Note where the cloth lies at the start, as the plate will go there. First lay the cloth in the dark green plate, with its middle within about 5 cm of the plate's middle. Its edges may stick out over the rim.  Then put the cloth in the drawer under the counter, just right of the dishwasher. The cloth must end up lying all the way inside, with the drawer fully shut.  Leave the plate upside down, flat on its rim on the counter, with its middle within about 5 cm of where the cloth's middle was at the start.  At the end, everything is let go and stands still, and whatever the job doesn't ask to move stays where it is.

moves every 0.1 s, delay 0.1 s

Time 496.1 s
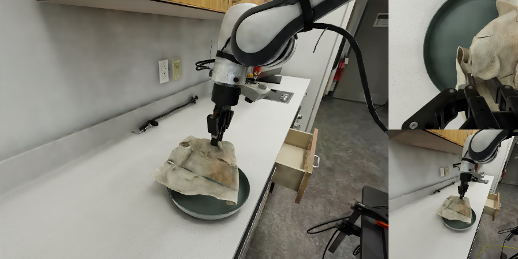C528 R519576373490599486447483417023e620464325

hold
hold
hold
hold
hold
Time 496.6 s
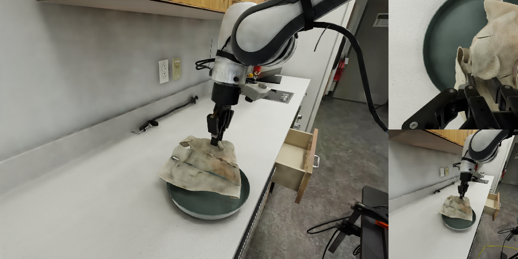C528 R519576373490599486447483417023e620464325

hold
hold
hold
hold
hold
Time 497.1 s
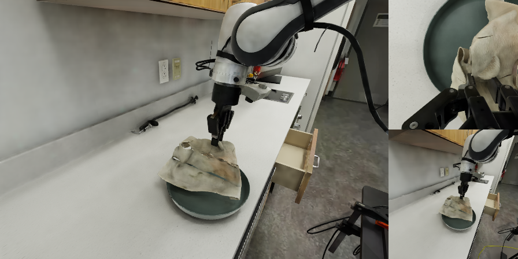C528 R519576373490599486447483417023e620464325

hold
hold
hold
hold
hold
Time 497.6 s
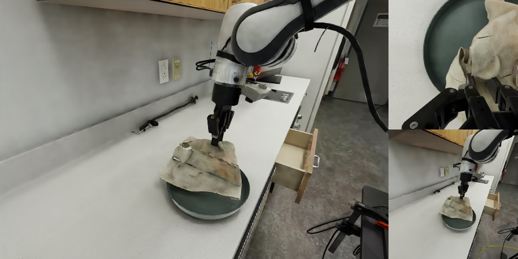C528 R519576373490599486447483417023e620464325

hold
hold
hold
hold
hold
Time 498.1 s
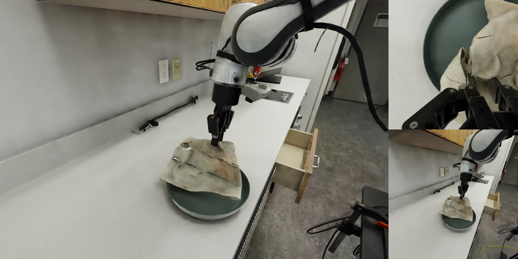C528 R519576373490599486447483417023e620464325

hold
hold
hold
R500500500500500500487
hold
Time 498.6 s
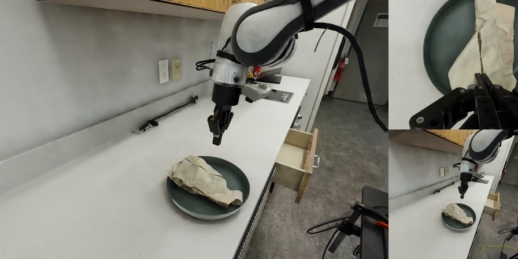C528 R519576373490599486447483417000e620464325

hold
hold
hold
hold
hold
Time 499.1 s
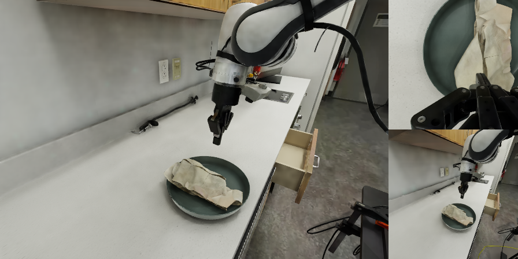C528 R519576373490599486447483417000e620465325

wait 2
R496511510497498502515
R492522519494496503515
R489530525492495505512
R486527523492496505500
R483525522492496506514
